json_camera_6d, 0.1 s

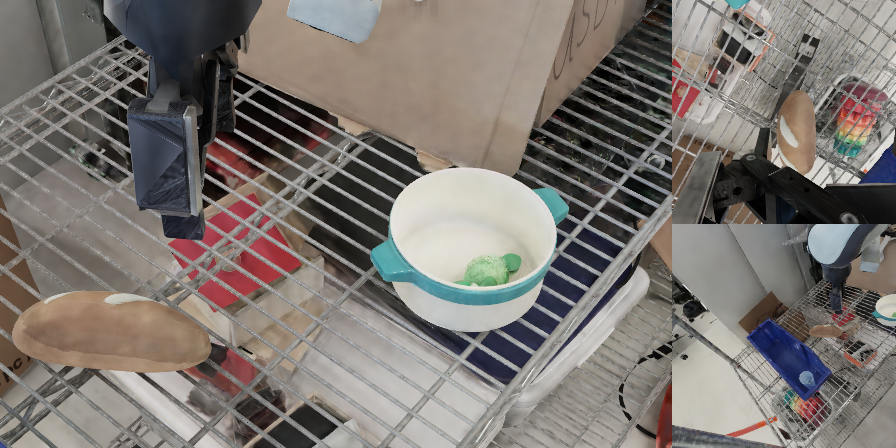R -78 -26 586, -2 70 71, -11 71 -70, 88. Camera 606, 0 -69 -72
{"arm": {"position": [-0.078, -0.026, 0.586], "rotation": [0.993, 0.093, -0.065, -0.112, 0.706, -0.700], "gripper": 0.088}}

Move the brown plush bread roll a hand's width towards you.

{"arm": {"position": [-0.115, -0.015, 0.623], "rotation": [1.000, 0.014, -0.010, -0.017, 0.723, -0.690], "gripper": 0.089}}
